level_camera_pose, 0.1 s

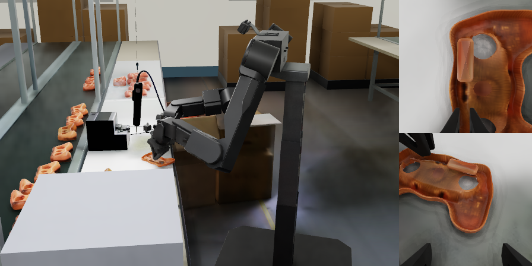R -182 766 1932, -31 58 -75, -93 0 38, 56. L -182 763 1799, -31 91 27, 66 0 75, 8. Base. Camera 797, 0 34 94, 100 0 0
R454692733469558425407500538056 L455691700469591527566500575008 B500500500

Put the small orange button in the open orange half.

L456690699472592527567499574007
